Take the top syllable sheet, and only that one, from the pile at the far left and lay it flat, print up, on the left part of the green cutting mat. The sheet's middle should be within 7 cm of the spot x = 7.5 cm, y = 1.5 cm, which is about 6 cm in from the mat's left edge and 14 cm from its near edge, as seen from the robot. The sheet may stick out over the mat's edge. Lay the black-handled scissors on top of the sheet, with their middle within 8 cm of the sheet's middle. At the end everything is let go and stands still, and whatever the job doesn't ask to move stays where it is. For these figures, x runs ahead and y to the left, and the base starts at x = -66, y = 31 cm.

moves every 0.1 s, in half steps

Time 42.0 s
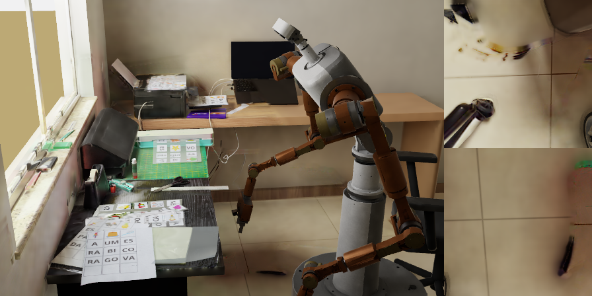C520 R519809810478598498492500600084e610700822 L548806593473596502492496600084e641693591 E500555

L494482500500500506500 B500500502
R498498506 L482462503501500514500
R498498506 L472428504502504528500
R498500504 L460396505503506540500e562452480
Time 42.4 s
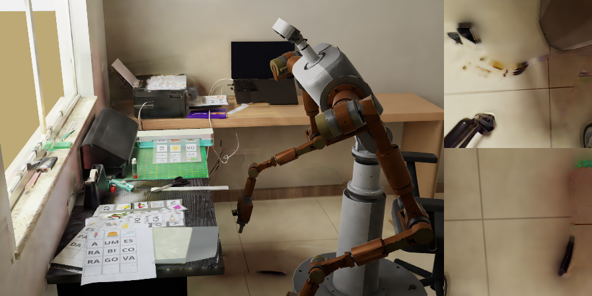C520 R519809810478598498492500600084e610700821 L544795593458591503495495600084e648688591 E500555

R498500504 L460382503503504544495e564446481
R498500504 L460378503503504544495
L460378501503506544500
L460378503503506544500
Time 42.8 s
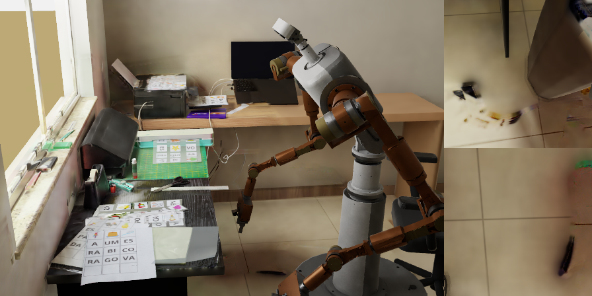C520 R519809810478598498492500600084e610700821 L535769594431572507502493600080e660677590 E500555

L460378503503506546495
L460376503505504546495
L460376503505504544500
L458376503503506546500
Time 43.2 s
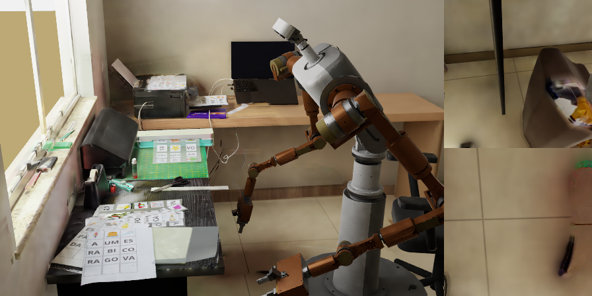C520 R519809810478598498492500600084e610700821 L526743594411543511509494599076e665671591 E500555

L458376503503506546495
L458374503503506544495
L456374503505506544500
L454376503505504544500
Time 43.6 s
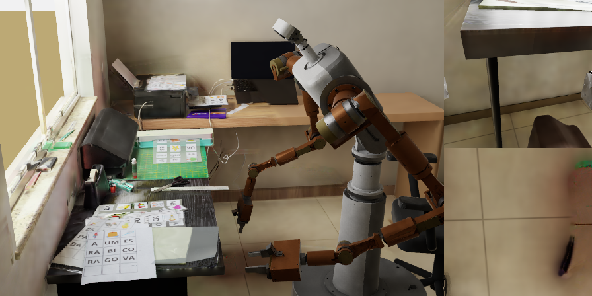C520 R519809810478598498492500600084e610700821 L518717595402512516516497599072e664672590 E500555

L433388505510502533494
L417400508516502523494
L399424511522498506495
L383448511527496488500
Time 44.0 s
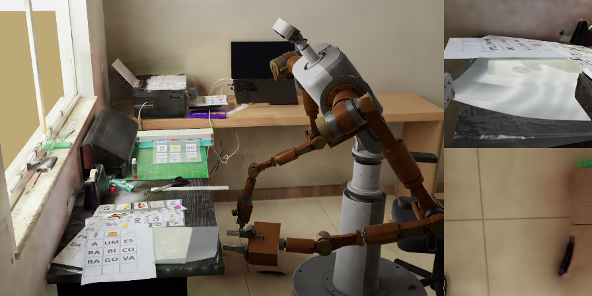C520 R519809809478598498492500600084e610700821 L499700595401501515514486598064e653683589 E500555

L375466515532496478495
L372478517532496472500
L372480517532496470495
L372480517532496470500
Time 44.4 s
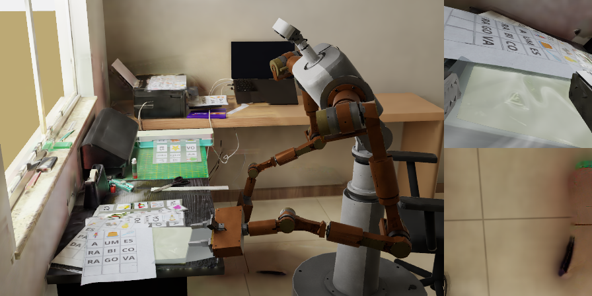C520 R519809809478598498492500600084e610700821 L472698598403521513503461592057e625700587 E500555

L370478518534494468495
L372478519539492467495
L399478514543488465494
L421478510545482463495
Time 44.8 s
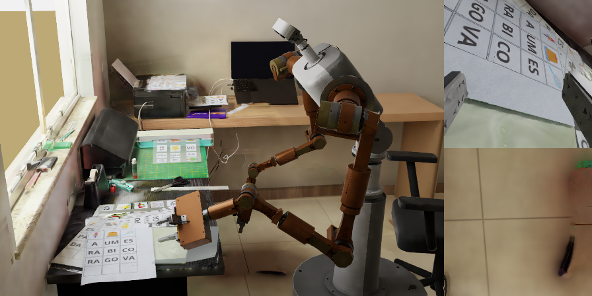C520 R519809809478598498492500600084e610700821 L449697600412544514481438576050e586709591 E500555

L445482510547480463494
L461482509547478463495e369484534
L477486506545476461494
L486486505545476463495
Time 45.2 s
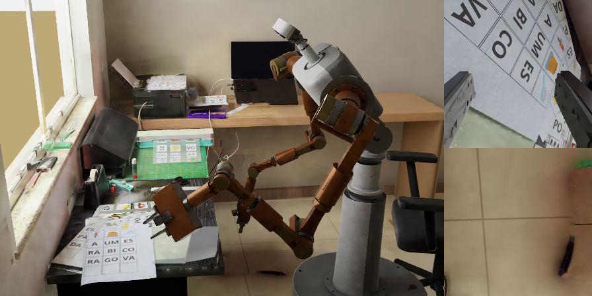C520 R519809810478598498492500600084e610700821 L443696601426564518448427545042e558705599 E500555

L490488503541472461495
L492490503535470458500
L492490503525468456500
L494494504520466451500
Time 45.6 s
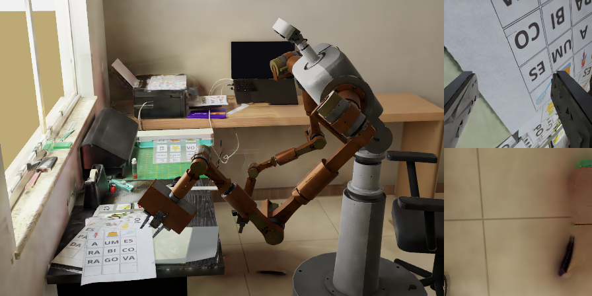C520 R519809809478598498492500600084e610700821 L442697601448583519417445511038e537697606 E500555

L494494502508468450500
L496494502496470450500
L498498502488470447500
L498500502484472447500
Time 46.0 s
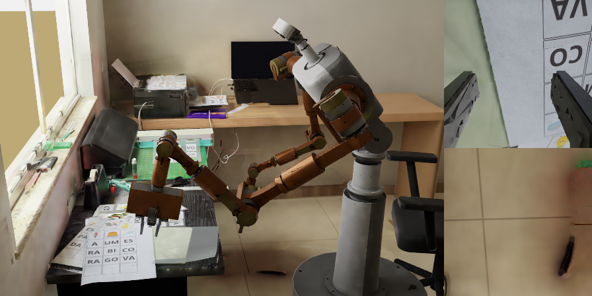C520 R519809809478598498492500600084e610700821 L443699601484598506402484490038e518684610 E500555

L496512506487480461500
L493526510492486473500
L495524508497492488500
L496514506
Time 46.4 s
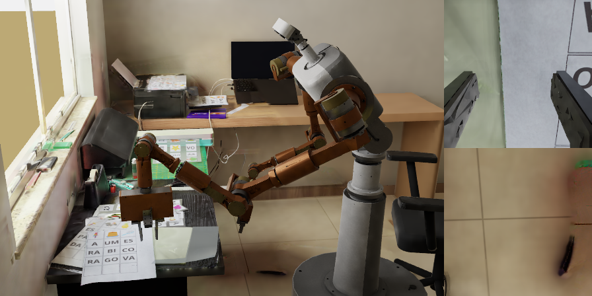C520 R519809810478598498492500600084e610700821 L443704602501600499402501482038e512677612 E500555

L498506504
hold
L496494500
L496494500
L496494500
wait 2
L506514498
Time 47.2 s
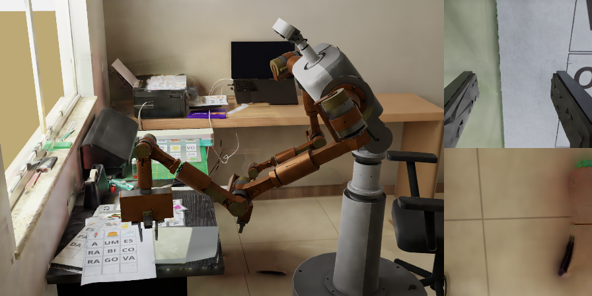C520 R519809810478598498492500600084e610700821 L442705603500600499402500482038e513678612 E500555

L512530497500498500500
L510542503
L505546508
L504532506
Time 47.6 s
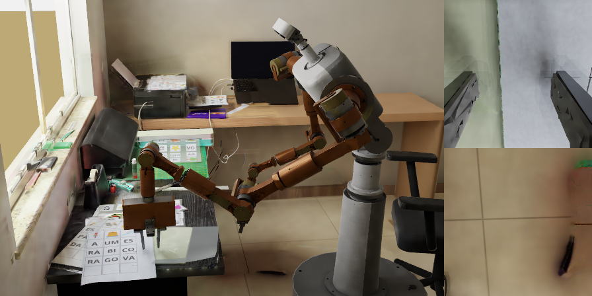C520 R519809810478598498492500600084e610700821 L444713603500600499402500481038e516682612 E500555

L502520504
L500508502
hold
hold
hold
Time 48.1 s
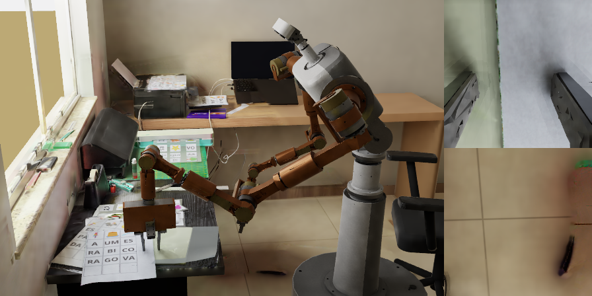C520 R519809810478598498492500600084e610700821 L444714604500600499402500481038e517683612 E500555

L500500500500498500462
L500500500500498500462
L500500500500500500484
L502502500500500500492
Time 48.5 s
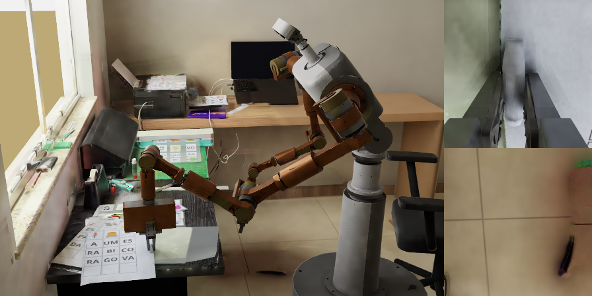C520 R519809810478598498492500600084e610700821 L444715604500600499402500480008e517683613 E500555

L500502498500500500492
L500500500500500498492
L500488500
L500480500
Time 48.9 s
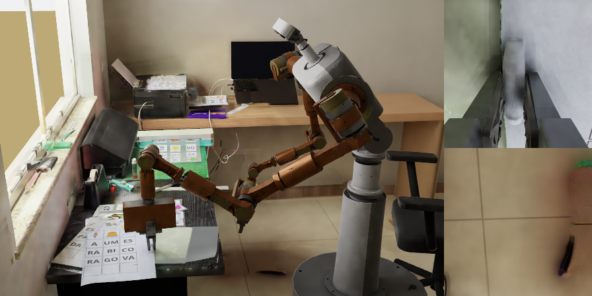C520 R519809810478598498492500600084e610700821 L444714604501600499402501480008e517682613 E500555

L504452502498504506492
L506426504497506510492
L511408511499512518492
L517396517498520526492
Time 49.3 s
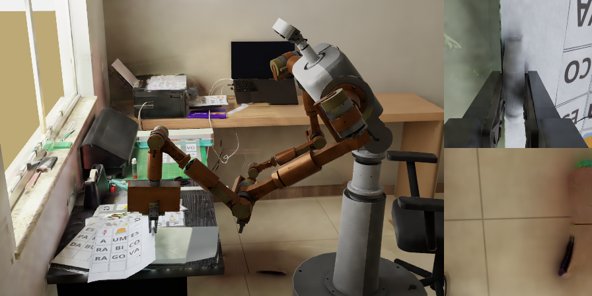C520 R519809810478598498492500600084e610700821 L446696605490599499401490488008e515680614 E500555

L521396520498524530492
L523398520500526530492
L524402522504536528492
L528408526506546529492
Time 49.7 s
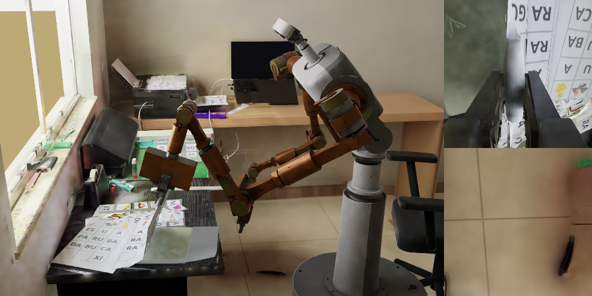C520 R519809810478598498492500600084e610700821 L451674611468595506406468512008e514679615 E500555

L528418526506548529492
L526430524508550525492
L524438524508548523492
L522442522507544521492
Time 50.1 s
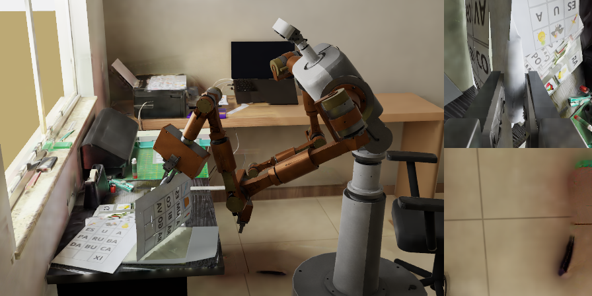C520 R519809810478598498492500600084e610700821 L457659616457587525424450542008e511676615 E500555

L515460513505530514492
L508476507503516508492
L504490502502508504492
hold
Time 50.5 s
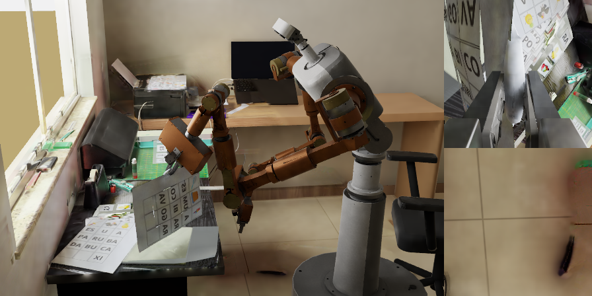C520 R519809810478598498492500600084e610700821 L459654618455583532433445549008e509673615 E500555

hold
hold
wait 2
B502495494
B504491489
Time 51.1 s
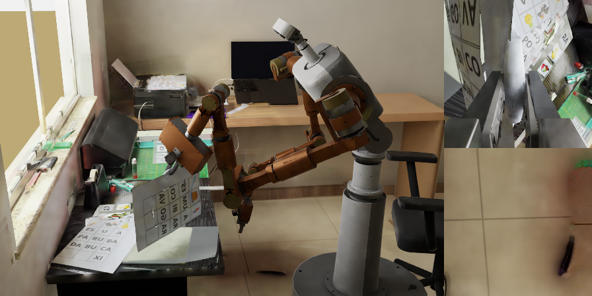C520 R519809810478598498492500600084e610700822 L459654618455583532433445549008e508673616 E500555

B505486485
B506483483
B506482481
B507482481
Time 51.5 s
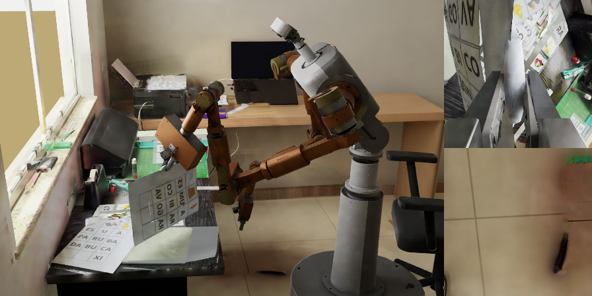C520 R520809817478598499495500600084e612700827 L454654627456583534434445551008e504673623 E500555

B507482481
B507482481
B507482481
B507483481
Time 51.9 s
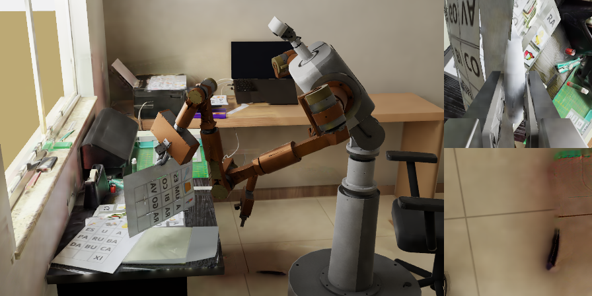C520 R522809826478598499499500600084e614700832 L449654639458583535436445554008e499673633 E500555

B507483481
B506483481
B506482481
B506482481
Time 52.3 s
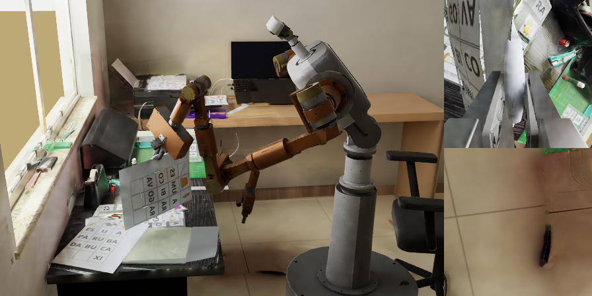C520 R525809835478598500502500600084e616700837 L445654650459583537438445556008e494673643 E500555

B507482481
B507482481
B507482481
B507482481
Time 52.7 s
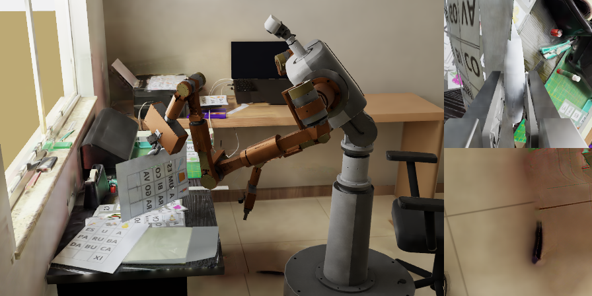C520 R527809844478598501506500600084e619700843 L441654662460583538440445558008e490673653 E500555

B507483481
B507483481
B507483481
B507482481
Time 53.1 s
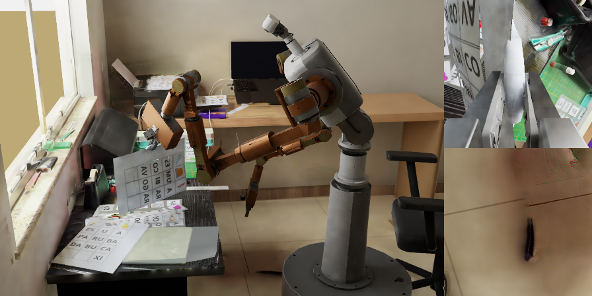C520 R530809852478598502510500600084e622700848 L438654674462583540442445560008e486673663 E500555

B506482481
B506482481
B506482480
B507483480
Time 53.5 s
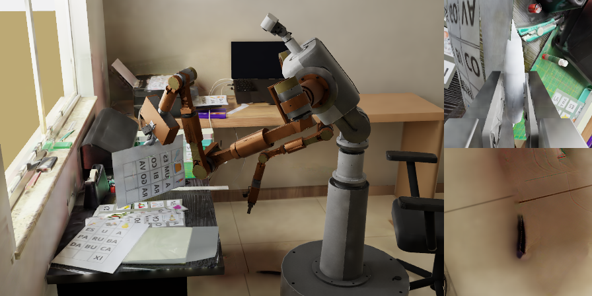C520 R534809861478598503513500599084e625700853 L435654686463583541445445562008e483673673 E500555

B506487486
B504492491
hold
hold
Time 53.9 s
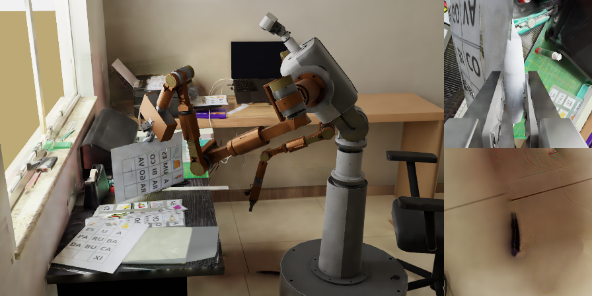C520 R536809866478598503516500599084e627700856 L433654693464583542446445564008e481673679 E500555

hold
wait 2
L506500513498502498492
L511500527
L519500543498508500492
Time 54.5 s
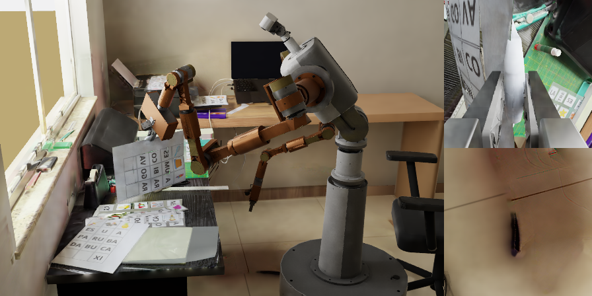C520 R536809866478598503516500599084e627700856 L434654697465584542448445565008e482673682 E500555

L528502556498514498492
L536502573496516499492
L543502586496518499492e521502531
L543502602495522497492e522498533
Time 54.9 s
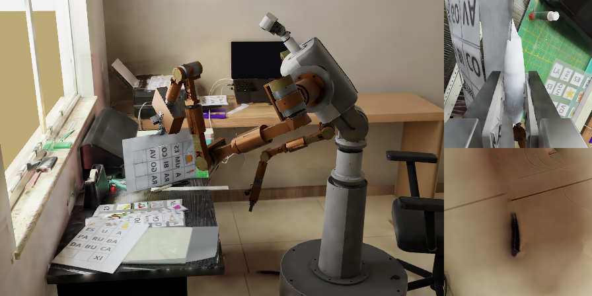C520 R536809866478598503516500599084e627700856 L442654714471585544456448573008e486672689 E500555

L543504613493524497492
L539502617493526497492
L537502617493526497492
L527502617493526497492e500480522
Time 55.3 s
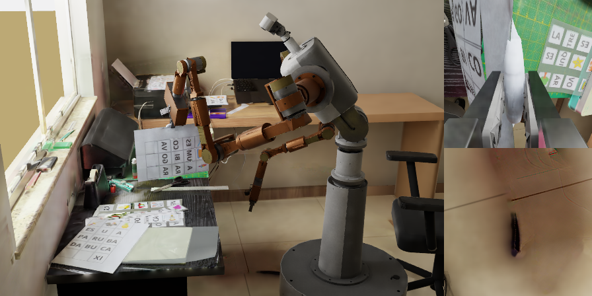C520 R536809866478598503515500599084e627700856 L451655739482588544470453583008e491670699 E500555

L519502616493526497492e486474510
L506502610493524497492
L498502612493524497492
L494500614494520499492
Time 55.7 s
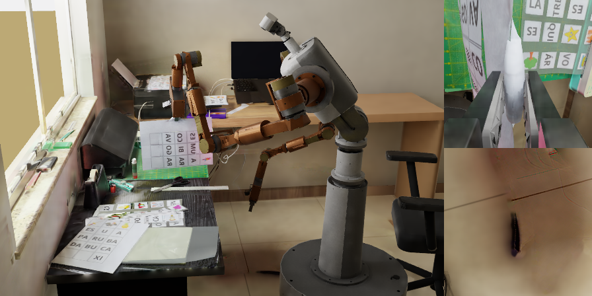C520 R536809865478598503515500599084e627700856 L451656764492591541484458589008e488662704 E500555

L494500612496516499492e470444515
L494498612496512499492e467440511
L487500607496508499492
L489508609
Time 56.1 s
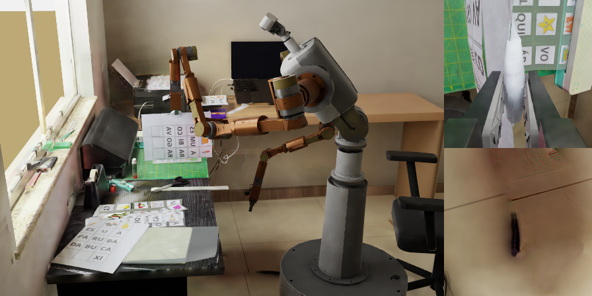C520 R536809865478598503515500599084e627700856 L449657789496592540491460591008e484650710 E500555

L494516612
L497522582e492458513
L498524549e483474497
L496524503
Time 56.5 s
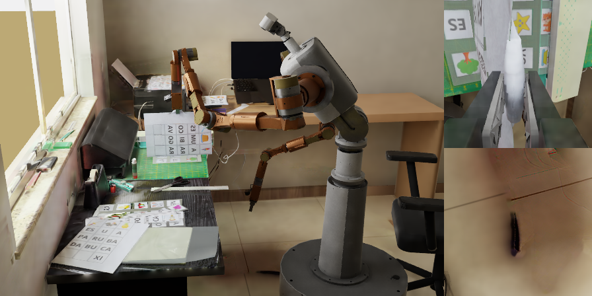C520 R536809866478598503516500599084e628700856 L449661804496592540493460591008e484643713 E500555

L501522469
L504528449
L504534437e475550435
L504554426e475560421
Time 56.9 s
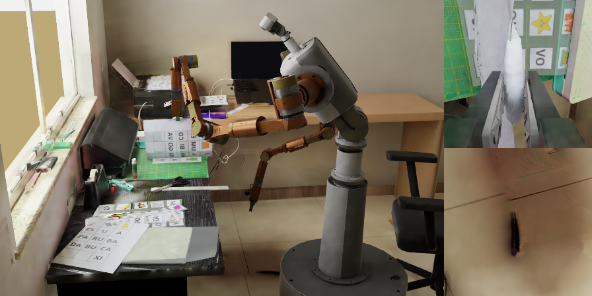C520 R536809866478598503516500599084e628700856 L450667793496592540493460591008e481653704 E500555

L501570421
L505576420504500499492
L507576422510502500492
L506576426516500501492
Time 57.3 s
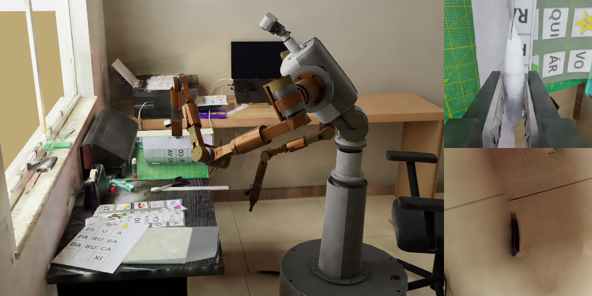C520 R536809866478598503516500599084e628700856 L451683777496589545494455589008e484671686 E500555

L505574430522498500492
L504574440531500501492e556596387
L505572446537500502492e576594384
L505564446536498500492
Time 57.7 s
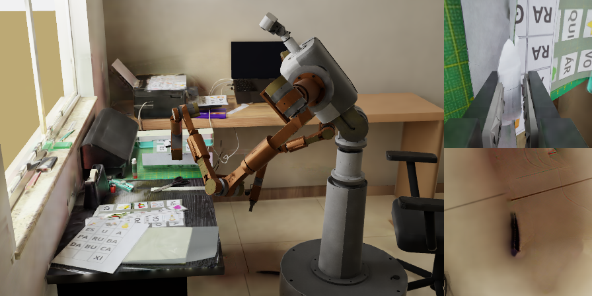C520 R536809866478598503516500599084e628700856 L451697765494575566495434575008e497691663 E500555

L505558446536498500492
L506546448527500502492
L508536450518498499492
L506524461510498498492
